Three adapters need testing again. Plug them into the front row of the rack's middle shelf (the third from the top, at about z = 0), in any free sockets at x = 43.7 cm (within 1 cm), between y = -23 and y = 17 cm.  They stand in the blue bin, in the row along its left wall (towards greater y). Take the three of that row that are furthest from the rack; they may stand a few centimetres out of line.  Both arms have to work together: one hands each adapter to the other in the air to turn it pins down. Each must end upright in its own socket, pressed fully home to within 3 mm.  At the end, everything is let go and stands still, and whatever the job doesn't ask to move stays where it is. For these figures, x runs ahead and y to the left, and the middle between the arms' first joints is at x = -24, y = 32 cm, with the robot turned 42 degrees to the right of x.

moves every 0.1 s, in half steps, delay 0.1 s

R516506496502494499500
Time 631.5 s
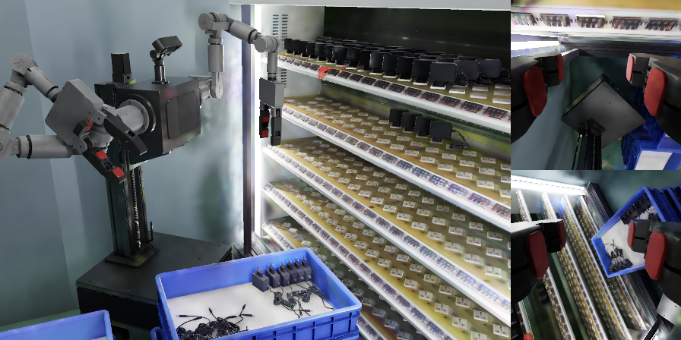C520 R402618580573564475440577522106e301604576 L514660791498600503537503407106e457526814

R531514491503490501500 L505498496
R557522486505484502500 L505498496
R577528483507478502500e582524404 L504498499
R593534481507470502500e615544390
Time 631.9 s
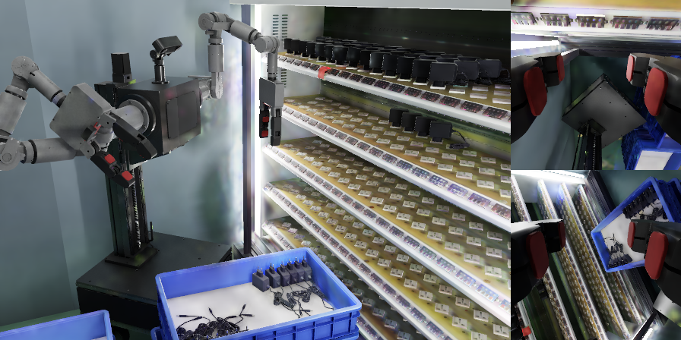C520 R412621578575565484438576518106e309608567 L514660791497600503537503407106e457526814

R606540481509466501500
R610546481509468501500
R610548485509468501500
R604556498506470504500
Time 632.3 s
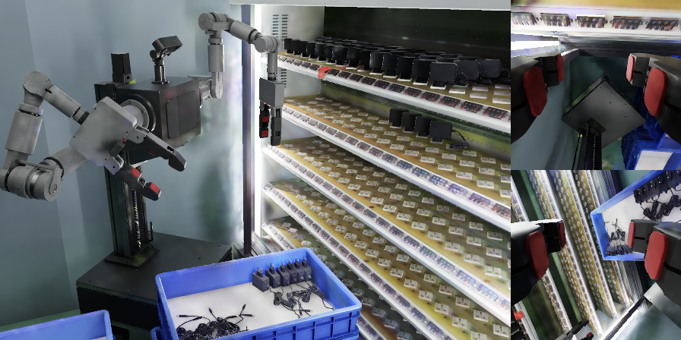C520 R434630574575565507434575506106e335619548 L514660791498600503537503407106e457526814

R600564510501474508500e563536492
R591572522498476511500e535514498
R584578531497478514500
R575580541495482515500
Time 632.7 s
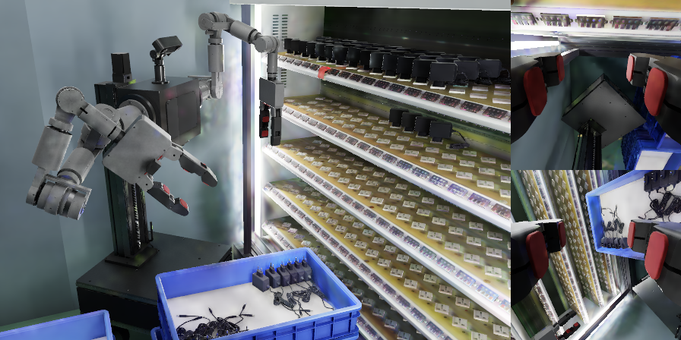C520 R453642577569569520430571495106e350627545 L514660791498600503537503407106e457526814

R568582547493484515500
R564584553490486519500
R559584557488488519500
R554584561488488519500
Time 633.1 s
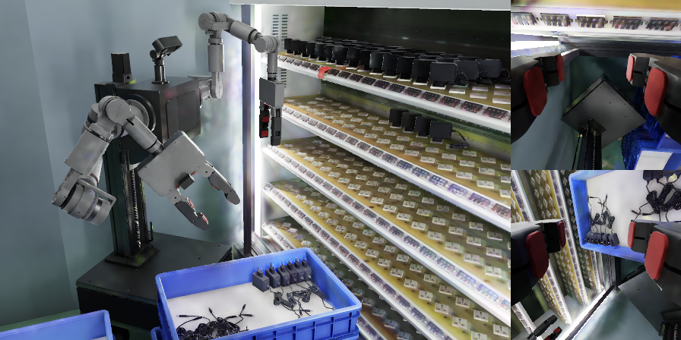C520 R470663589555580525422560482106e371629545 L514660791498600503537503407106e457526814

R551584564489488521500
R547584566487490522500e634518547
R546584566486490520500e634526564
R544584569487490522500
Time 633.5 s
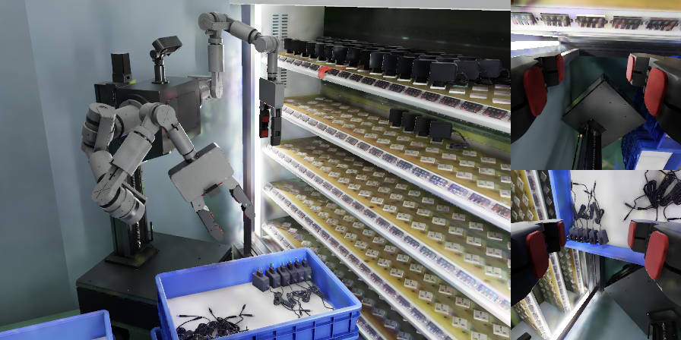C520 R480681604540589522416545471106e397631552 L514660791498600503537503407106e457526814

R542584570487492522500
R542584568487492522500e602514593
R542584568487490522500e599518607
R541584570487490522500
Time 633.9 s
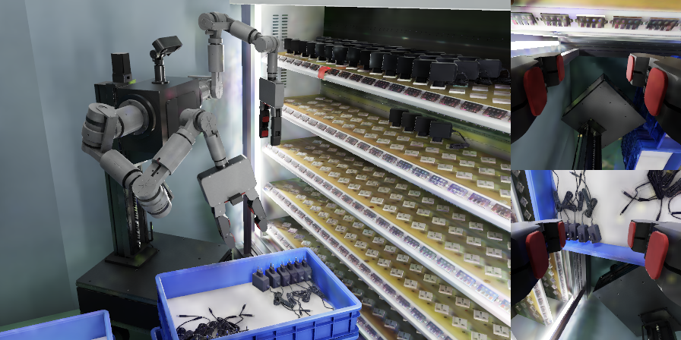C520 R490699619523596516412528462106e420633569 L514660791498600503537503407106e457526814

R541584570487490522500
R538574563489490521500
R535562555490492519500e556486618
R527548544492494514500e540490605
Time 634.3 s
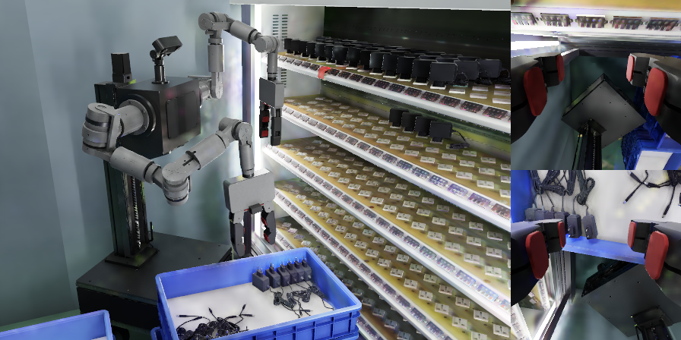C520 R498717633506599508411509454106e435631591 L514660791498600503537503407106e457526814

R519538536495496510500
R514524520496496506500
R509514507497498503500
R504506501
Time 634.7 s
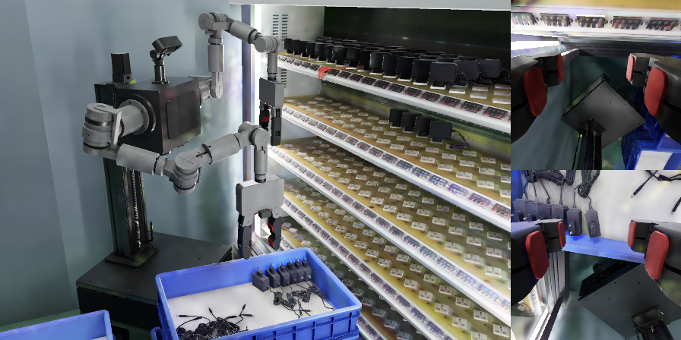C520 R501725640499600505412502452106e441628607 L514660791498600503537503407106e457526814

R503498497
R501496496
R501498496
R501498496
R501498496
R501498496
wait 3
R499512504501496502474
R498524507501492502474
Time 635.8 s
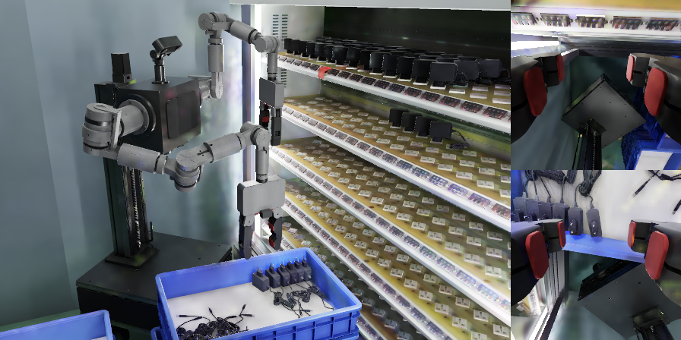C520 R502726640498600505413501451093e442628609 L514660791498600503537503407106e457526814

R498538511503488501485
R497548514505488502492
R498558511503490503500
R499564509503492501486
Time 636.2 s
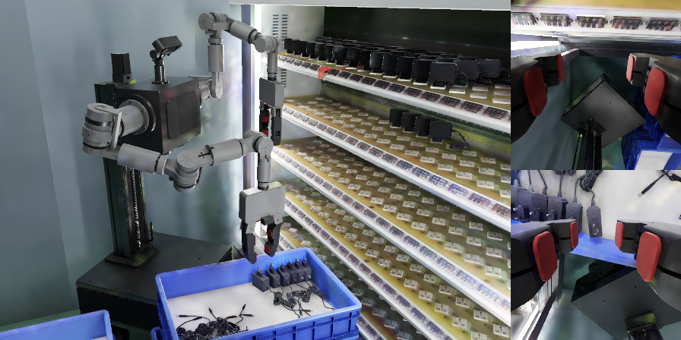C520 R502734642496600507417501444069e441629612 L514660791498600503537503407106e457526814

R498560507503494501479
R497556503501498502495
R499544504500500500508
R499532504502500499508
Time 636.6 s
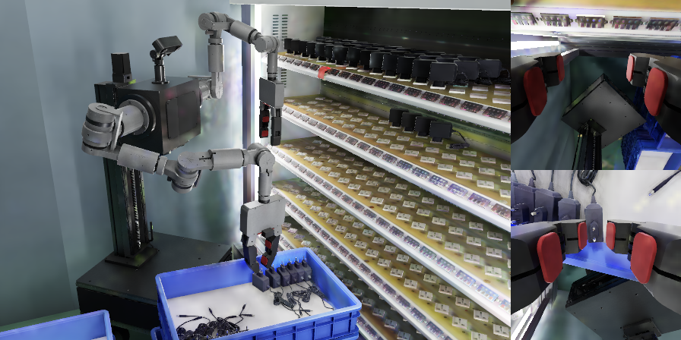C520 R502746643495600508419500442046e441632617 L514660791498600503537503407106e457526814

R500522500500500500460
R500514500500500500460
R501506502500498500496
hold
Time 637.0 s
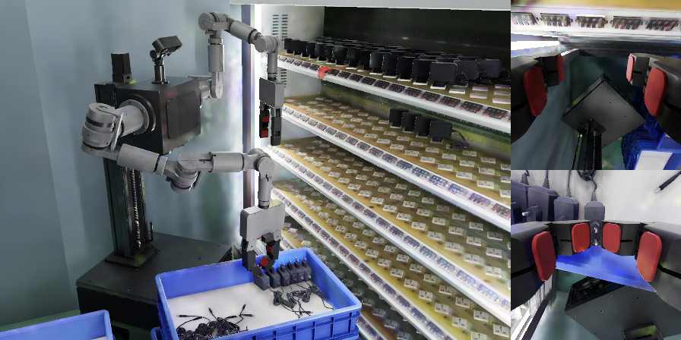C520 R501751643495600508419501441002e440633620 L514660791498600503537503407106e457526814

Re501498491
Re500500489
hold
hold
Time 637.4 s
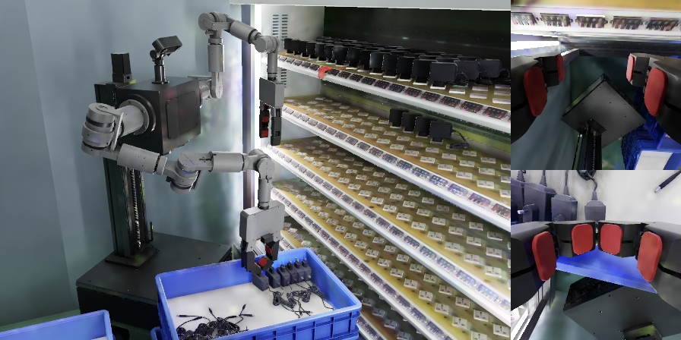C520 R501752643495600508419500441001e440632620 L514660791498600503537503407106e457526814

hold
hold
hold
hold
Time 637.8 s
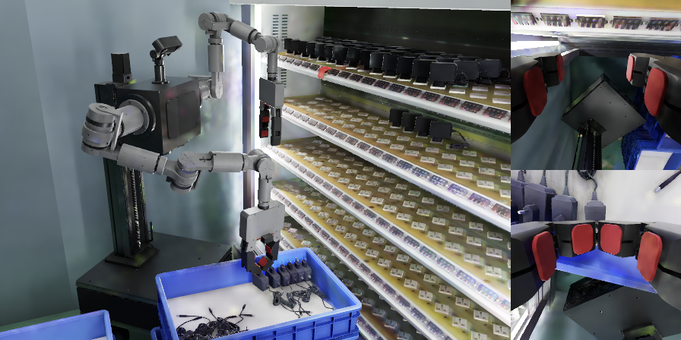C520 R501752643494600508419500441001e440632620 L514660791498600503537503407106e457526814

hold
R501484497 L502506482497498499500
R504466492 L505512466495498498500
R507440485 L508520442492496495500
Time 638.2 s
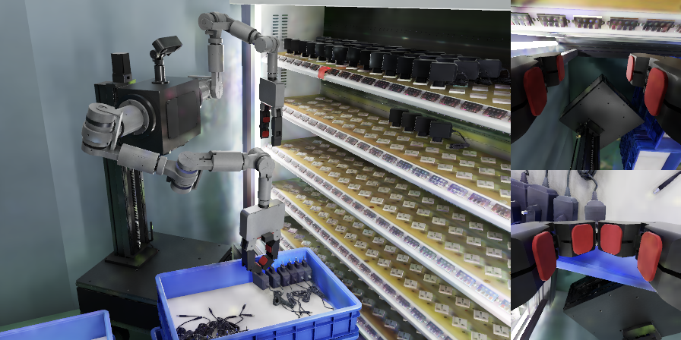C520 R501749643495600508419500441001e440632618 L515660789499600501537502407106e457526814

R508420482 L510526424488496491500
R517404477509504490499 L512530406484494491500
R522392473517508483499 L515534395482494492500
R527400463525512476499 L517532389482494492500
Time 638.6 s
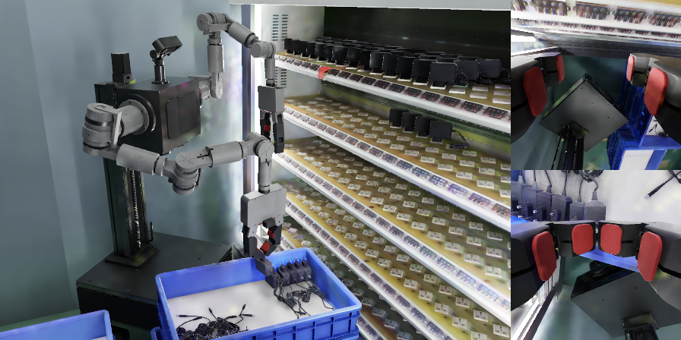C520 R504734641498599511419505442001e441629607 L517665774504600493540492409106e457526810

R529412464532514471499 L515530390482492492500e500500453
R529424464533514469499 L514528388481492490500e499500451
R527432469534514471499e412568423 L514526388481492490500
R526438471537514472499e410570446 L514522386479494490500
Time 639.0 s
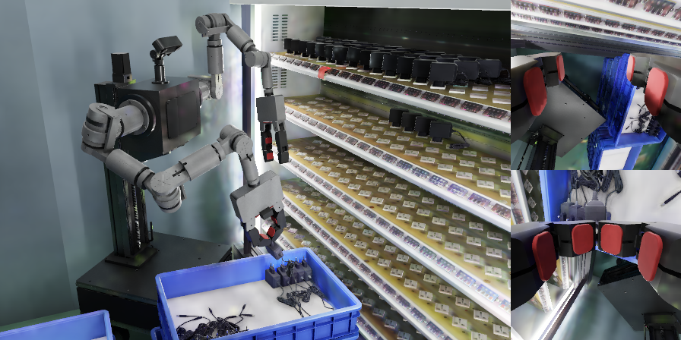C520 R511711633523591534418537456001e425637578 L521673747513597478544475414106e458526800

R526444473536514470499 L514518386480494492500
R527444475537512472499 L514514386480492492500
R527446475537512472499 L514514386478492491500
R529444474538512471499 L514510386478492491500
